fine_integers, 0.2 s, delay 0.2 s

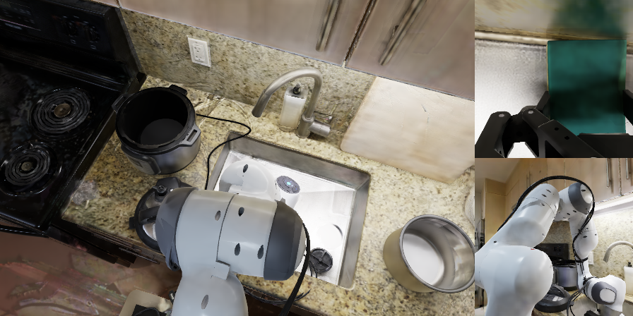R 373 -21 13, -32 13 -94, 1 99 13, 67. Camera 142 -7 1114, 44 11 -89, 26 -97 0
37271,-2085,1300,131,-28072,-1836,6715

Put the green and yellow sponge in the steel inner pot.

39421,-3150,8039,148,-28092,-1840,2734
